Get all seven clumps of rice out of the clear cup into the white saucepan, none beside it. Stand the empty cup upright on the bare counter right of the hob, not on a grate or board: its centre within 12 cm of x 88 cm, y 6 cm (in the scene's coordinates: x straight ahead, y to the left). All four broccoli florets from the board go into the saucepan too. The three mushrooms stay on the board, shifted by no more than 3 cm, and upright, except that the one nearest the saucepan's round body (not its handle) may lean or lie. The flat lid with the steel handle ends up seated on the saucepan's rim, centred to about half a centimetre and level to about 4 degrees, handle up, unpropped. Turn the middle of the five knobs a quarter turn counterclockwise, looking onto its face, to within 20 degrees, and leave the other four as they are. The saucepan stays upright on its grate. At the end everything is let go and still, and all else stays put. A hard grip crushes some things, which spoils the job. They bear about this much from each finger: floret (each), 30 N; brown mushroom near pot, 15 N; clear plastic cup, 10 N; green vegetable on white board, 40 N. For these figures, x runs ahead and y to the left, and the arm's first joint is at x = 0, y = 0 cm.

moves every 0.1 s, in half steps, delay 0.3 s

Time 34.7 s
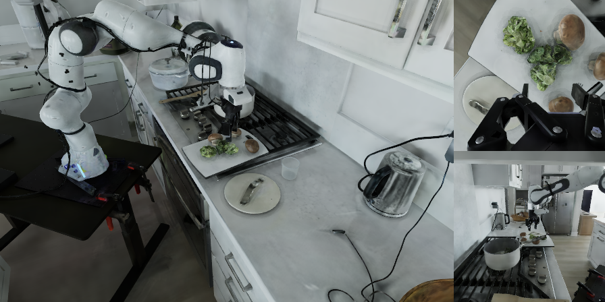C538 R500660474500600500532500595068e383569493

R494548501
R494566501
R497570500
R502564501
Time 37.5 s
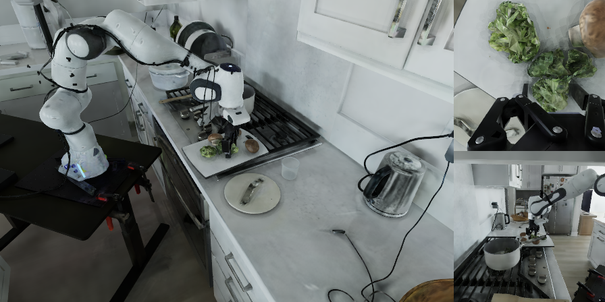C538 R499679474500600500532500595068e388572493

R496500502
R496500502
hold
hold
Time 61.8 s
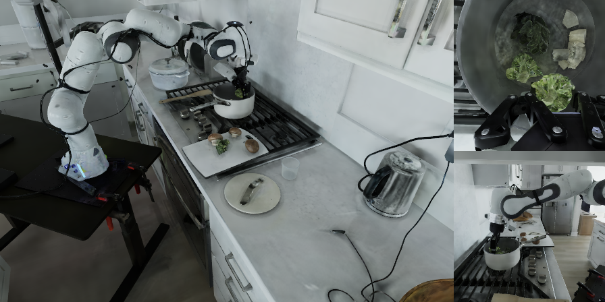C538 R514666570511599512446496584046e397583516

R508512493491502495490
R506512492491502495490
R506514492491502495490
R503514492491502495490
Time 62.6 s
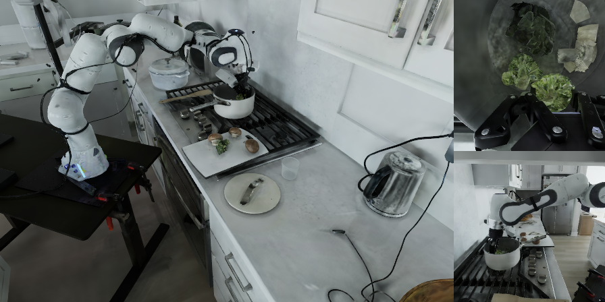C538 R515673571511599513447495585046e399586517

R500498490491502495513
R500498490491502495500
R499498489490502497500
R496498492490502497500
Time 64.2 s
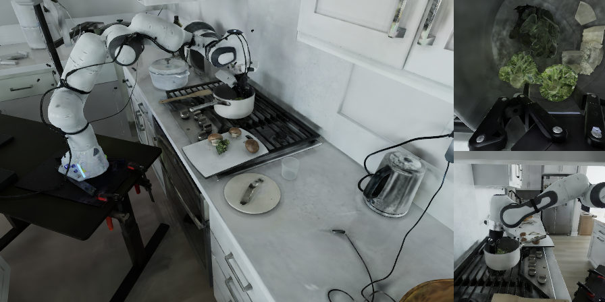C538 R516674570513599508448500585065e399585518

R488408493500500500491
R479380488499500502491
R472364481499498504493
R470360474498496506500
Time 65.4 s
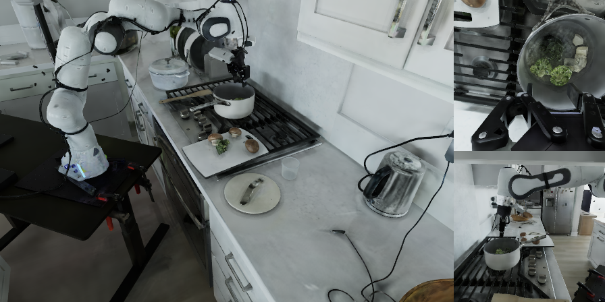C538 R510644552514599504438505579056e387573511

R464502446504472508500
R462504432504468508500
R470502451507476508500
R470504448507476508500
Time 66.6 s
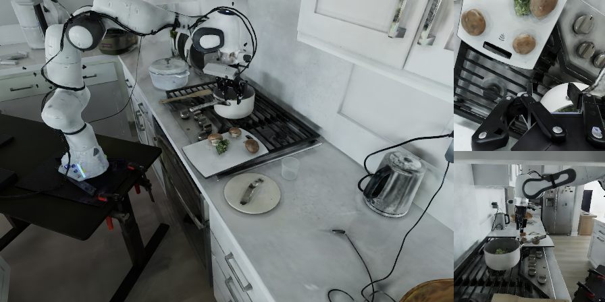C538 R501648520506600502417504555056e379567502

R482514448506474502500
R481518437506472502500
R487512454506478502500
R488512450507478501500
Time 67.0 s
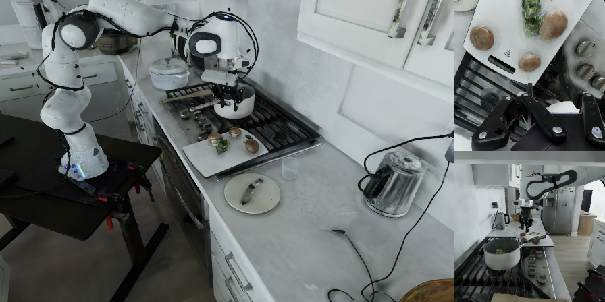C538 R498650509504600501411503546056e377566499

R490514449506474499500
R487518436504472501500
R492512455506478499500
R492512453506478499500
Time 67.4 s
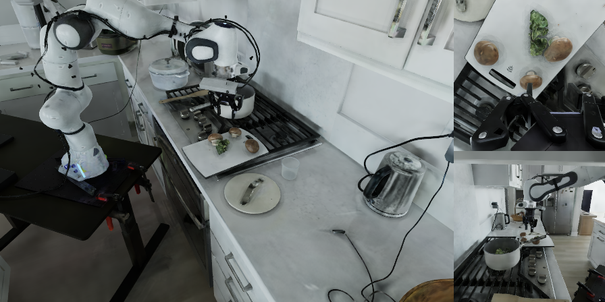C538 R494653499501600500407501537056e376565497

R495512455504478498500
R495512455504478498500
R495510458504480498500
R498506468503482500500
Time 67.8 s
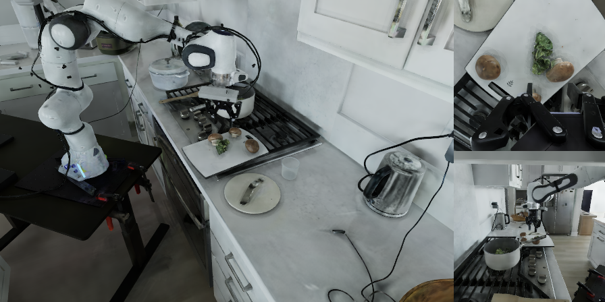C538 R492656489500600499404500527056e375564495

R501504476503484500500
R504502482504486498500
R505502484504488498500
R505502484502488497500
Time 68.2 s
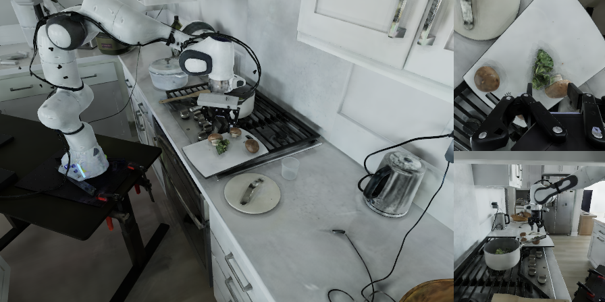C538 R490659481499600499402500520056e374564494

R507500485502488497500
R506500487502488497500
R506500487501490498500
R507498491501490498500
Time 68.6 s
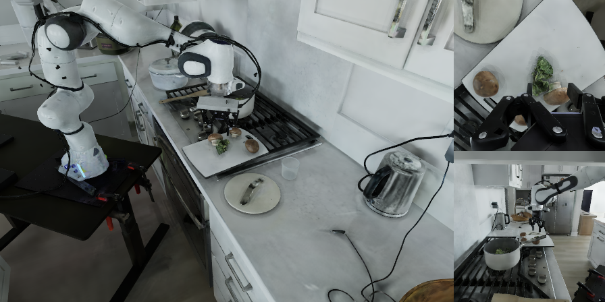C538 R489660478499600499401499517056e374564493

R508496496501492498500
R510496497501492498500
R510496500501494498500
R510496500501494498500
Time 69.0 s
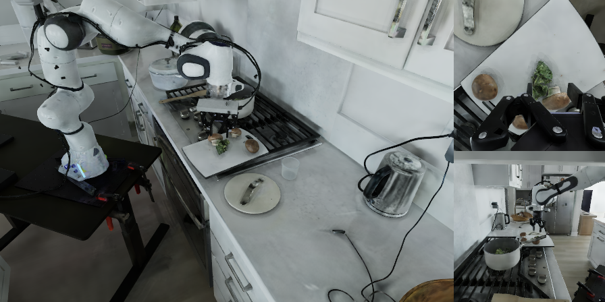C538 R488660476499600499401499514056e374564493

R510496500501494498500
R510496500
R510496500
R509496502
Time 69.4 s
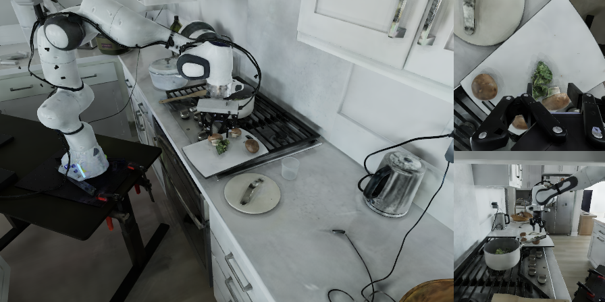C538 R488660476499600499401499513056e374564493

R508496503
R508498503
R506498502
hold
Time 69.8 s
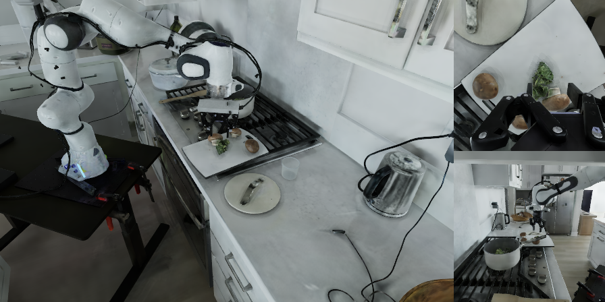C538 R489660476500600499401500511056e374564493

hold
hold
R502504501
R500504503
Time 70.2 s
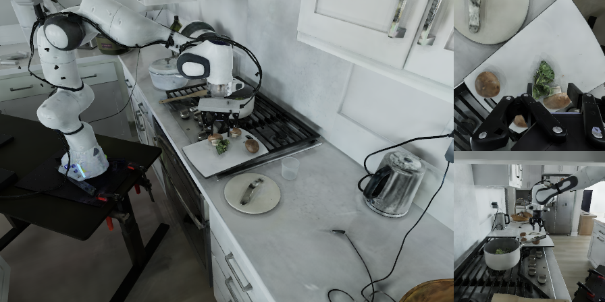C538 R489659476500600499401500511056e374564493

R500504503
hold
hold
hold
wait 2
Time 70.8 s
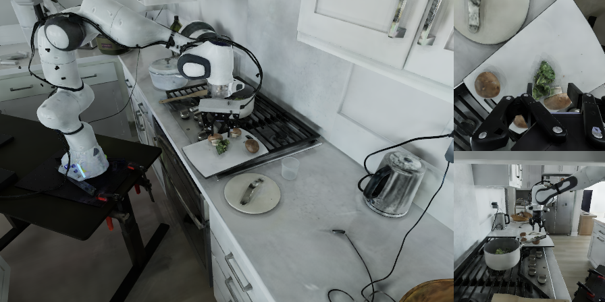C538 R489660476500600499401500511056e374565492

hold
R498522499
R498546496
R498564496
R501572496
R501568496
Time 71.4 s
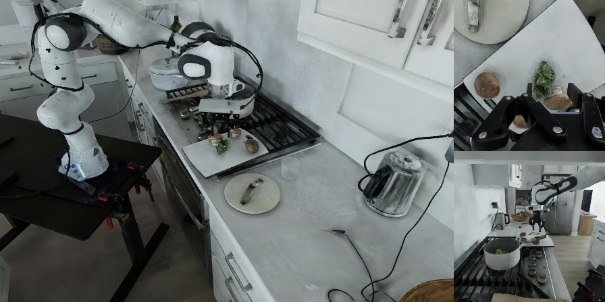C538 R489661476499600499401499511056e375565492

R500548497
R497536498
R497530498499500494500
R497528498499500494500
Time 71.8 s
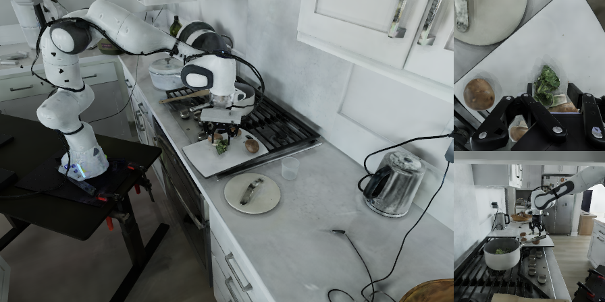C538 R489670475497600500401497511056e378567491

R497528498499500494500
R497524498499500494500
R497524498499500494500
R497524498499500494500
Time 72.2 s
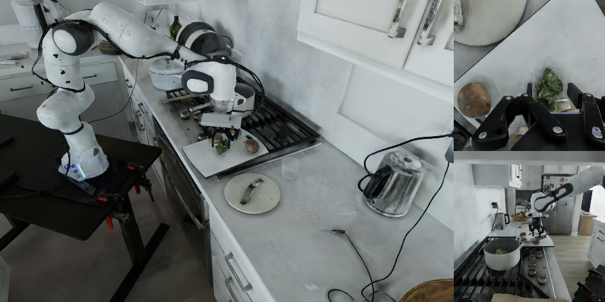C538 R489674475497600500401497511056e380567491

R498526499499500494500
R498520499499500494500
R498516499499500494500
R497510498499500494500
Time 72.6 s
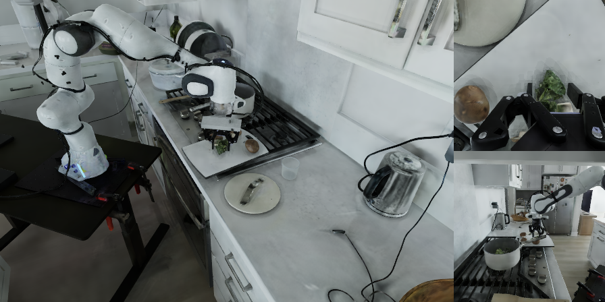C538 R489676475497600501401497512056e381568491

R497508498499500494500
R497506498499500494500
R497506498499500494500
R496504499
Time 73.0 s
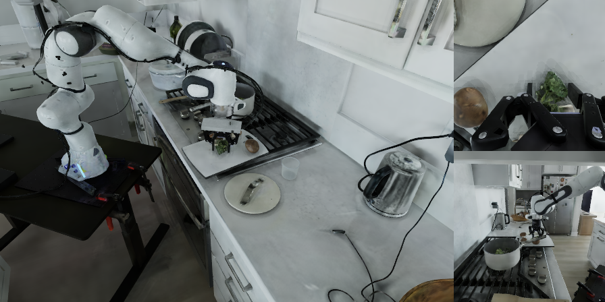C538 R490678475497600501401497512056e381568491

R493502499
R493496499
R494494501
R494492501
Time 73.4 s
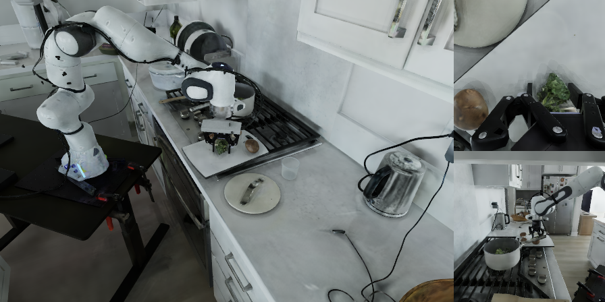C538 R490679475499600500401499512056e381568491

R497494500
R497496500
hold
hold
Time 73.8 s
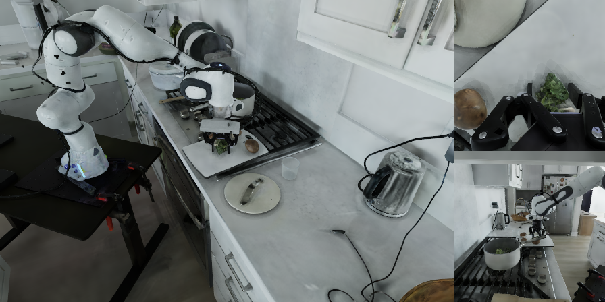C538 R489679475500600500401500512056e380568491

hold
hold
R503502500500500500460
R502502501500500500460
R502502501500500500460
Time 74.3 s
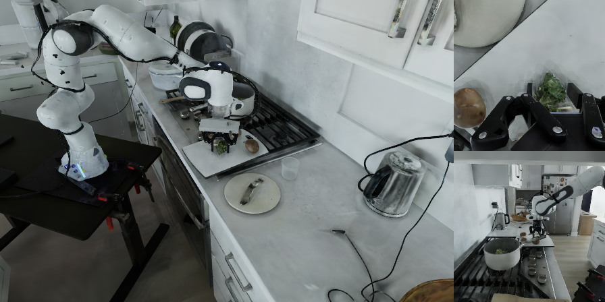C538 R489678475500600500401500512056e380567491

R502502501500500500460
R502502501500500500465
R502502501500500500469
R502502501500500500469
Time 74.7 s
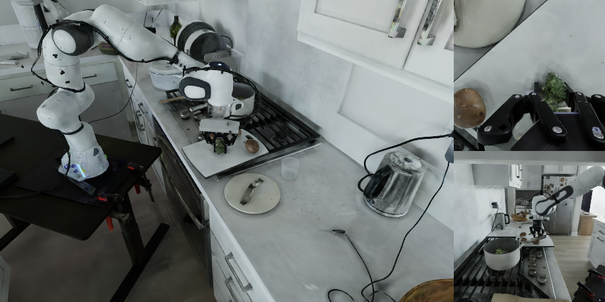C538 R489678475500600500401500512034e380567491

R502502501500500500469
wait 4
R503476500
R503450500
R502412507500504500490
R500380513499508502490
R499378540499524504490
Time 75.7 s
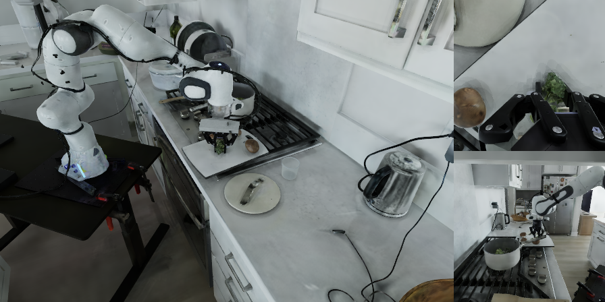C538 R489678475500600500401500512031e379567491

R499392563498538506490
R500420581497550508490
R500442587497554510490
R502454585496556512490
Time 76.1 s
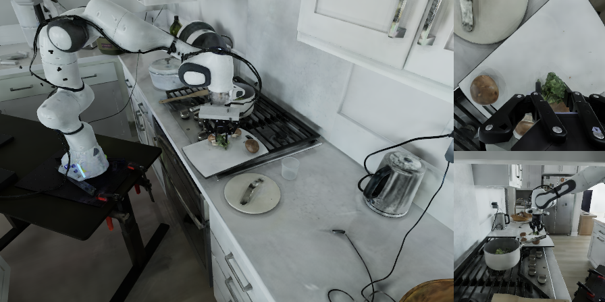C538 R490665478501600500401501517031e376565493

R502458581494558511490
R507458579494558511490
R509460579493558509490
R511464580493558509490
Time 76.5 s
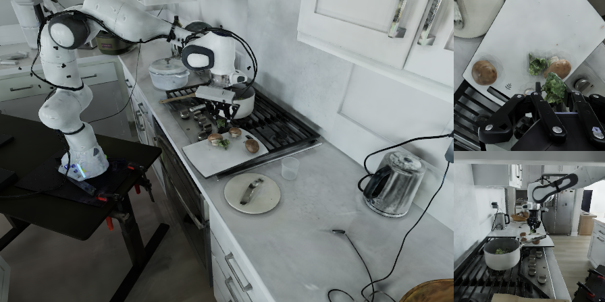C538 R491655494498600500410498544031e374564497

R514468580493558509490
R514472582493558509490
R516474584491558511490
R515480555493542509490
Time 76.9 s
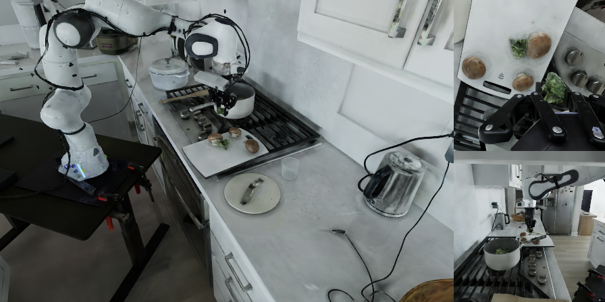C538 R491651506496600500423497564031e375565499

R515482555493542509490
R516484561493546509490
R513486546494538508490
R513486558494540508490
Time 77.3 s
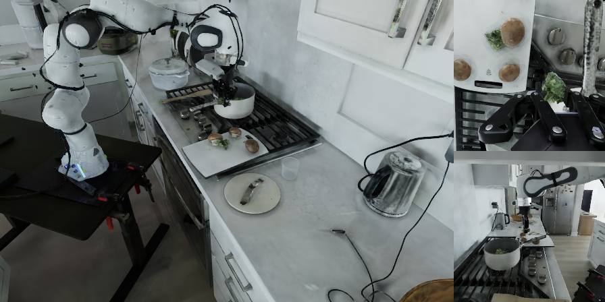C538 R492648519494600500441496580031e378566502

R514486567494546508490
R512486553495538509490
R512488563495540509490
R513488571495546509490
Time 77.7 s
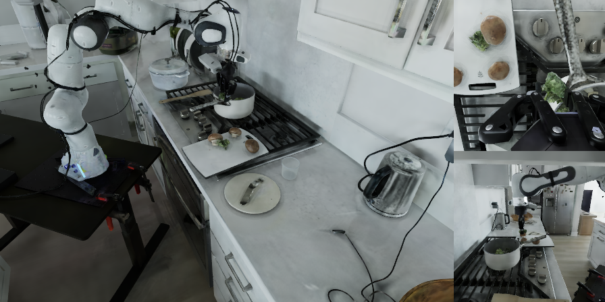C538 R493647529492600500459497591031e382568505

R513490558497540508490
R512490568495542509490
R511492573495544509490
R511492560495538509490
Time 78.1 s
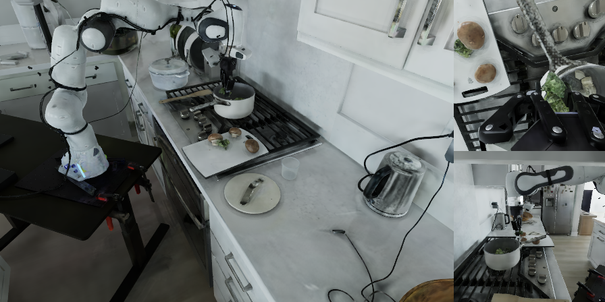C538 R494646539490600501474497597031e385570508

R512494566495540509490
R513496571495546509490
R513496558497540508490
R507516559497538508490
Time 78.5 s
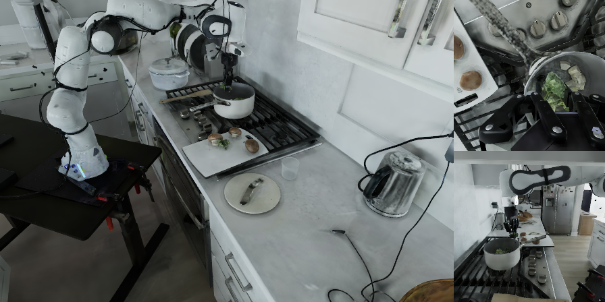C538 R495646550489599502492497600031e388574512

R502534555495538509490
R500538548495534509490
R498556534495526506490
R497570520498518503490
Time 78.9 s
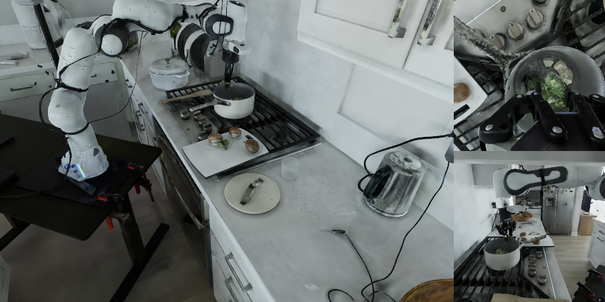C538 R495647560487599504509498600031e391577515

R495572509499514502490
R490572500499512502490
R487564494497510500490
R487552494497508500490
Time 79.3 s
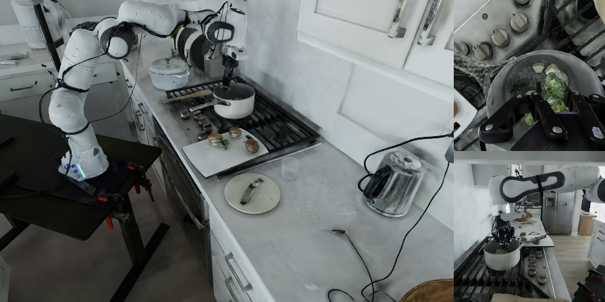C538 R494656567485599504519499598031e393580518

R487542494497506500490
R488530493497506500490
R491522493497506500490
R493518492497506500490
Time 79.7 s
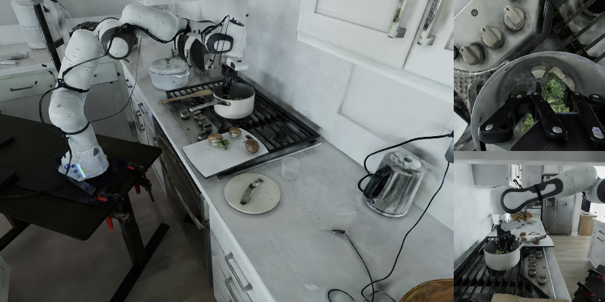C538 R493666567485599504520499598031e394580518

R495516493497506500490
R496516492497506500490
R496518492497506500490
R498518493497506500490
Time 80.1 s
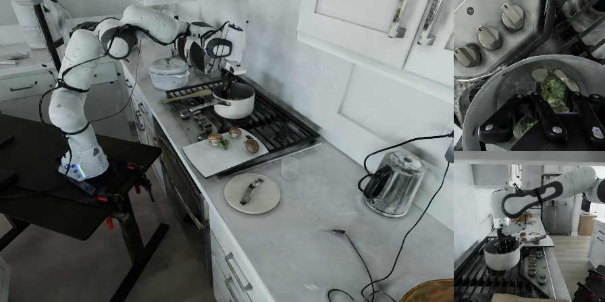C538 R493671567485599504520499598031e394580518

R498514493498506503517
R498508493498506503517
R501504493497506500517
R501502493497506500511
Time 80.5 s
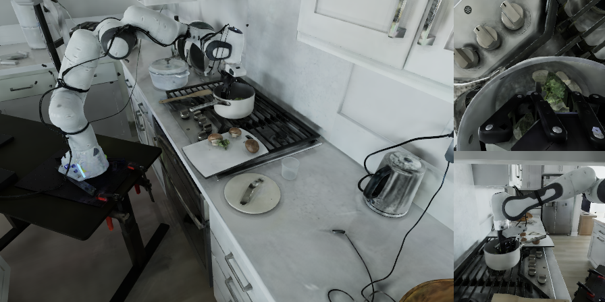C538 R492673567485599504520499598031e394580518

R501500493497506500500
R501502493497506500500
R501502493
R501500493
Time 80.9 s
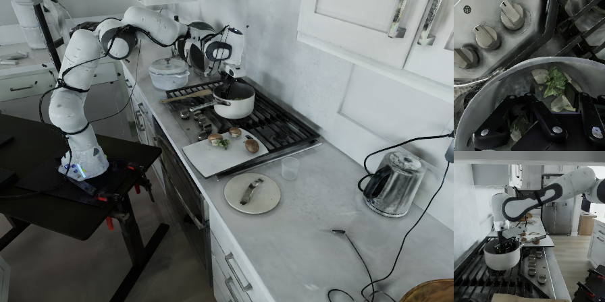C538 R492674567485599504521499598048e394580518

R499500494
R501500496
R501500496
hold
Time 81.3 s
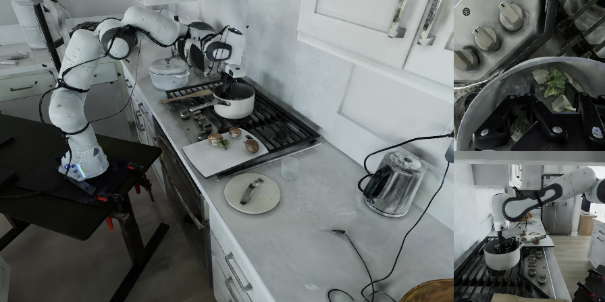C538 R492674567485599504523499597048e394580518

hold
hold
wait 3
R502472501
R506446499
